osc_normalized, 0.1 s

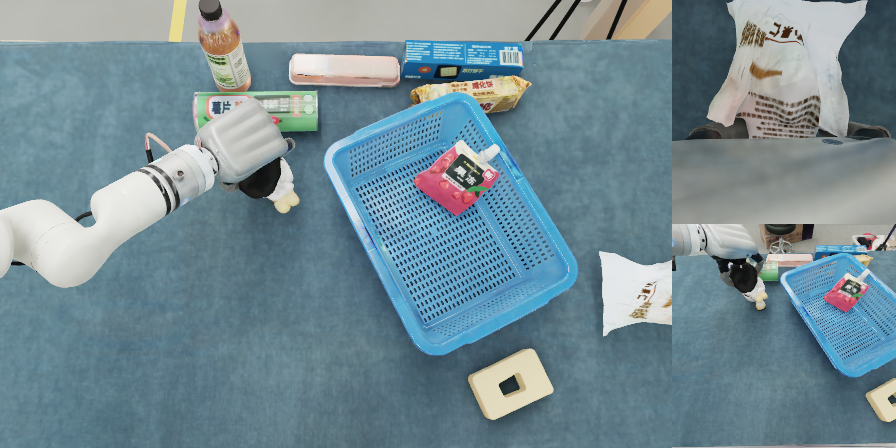R 282 -521 99, 0 28 -96, 100 9 3, 54, tips -12 90 127, -27 139 144, -30 80 95, -44 83 74, -59 83 63. L 450 99 138, 0 0 -100, 62 -78 0, 64, tips -1 86 130, 13 144 148, 25 82 91, 38 85 75, 54 87 61. Camera 167 -4 841, 27 -2 -96, 0 -100 2

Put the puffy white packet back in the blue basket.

[0.006, 0.037, 0.077, 0.002, 0.005, 0.007, 0.92, 0.000, 0.000, 0.000, 0.000, 0.000, 0.000, 0.000, 0.000, 0.000, 0.000, 0.000, 0.000, 0.000, 0.000, 0.000, 0.000, 0.000, 0.000, 0.000, 0.000, 0.000, 0.64, 0.000, 0.000, 0.000, 0.000, 0.000, 0.000, 0.000, 0.000, 0.000, 0.000, 0.000, 0.000, 0.000, 0.000, 0.000]
